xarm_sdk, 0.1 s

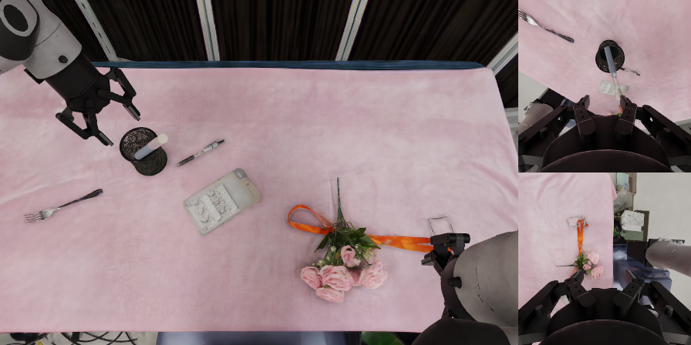R 324 -244 304, -2 -2 -100, -100 -3 2, 85. L 598 291 233, -26 -36 -90, 82 -58 0, 62. Camera 283 -10 846, 36 4 -93, 7 -100 -2
right.set_servo_cartesian([324.5, -244.4, 304.1, 179.0, -1.0, -88.3])
right.set_gripper_position(849)
left.set_servo_cartesian([597.9, 291.2, 233.3, -179.7, 26.5, 54.9])
left.set_gripper_position(617)

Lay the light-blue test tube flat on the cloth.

left.set_servo_cartesian([617.7, 288.5, 214.2, -180.2, 29.3, 65.9])
left.set_gripper_position(616)
